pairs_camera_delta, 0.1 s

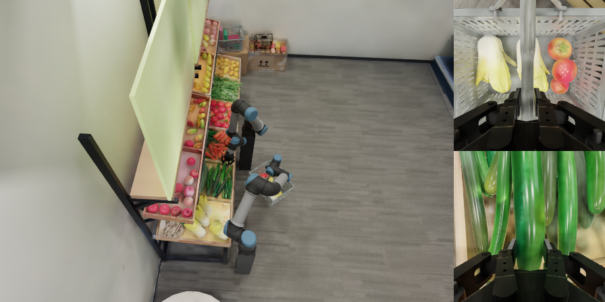R -15 134 2785, -33 82 47, -94 -33 -7, 33. L 438 223 2765, -1 57 82, -57 -68 46, 17. Camera 2679, 1 -56 -83

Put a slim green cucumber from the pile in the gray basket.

R: position x=+32 y=-43 z=-58 rotation rx=+0.9 ry=-4.4 rz=-4.7 grip=-33 | L: grip=-17
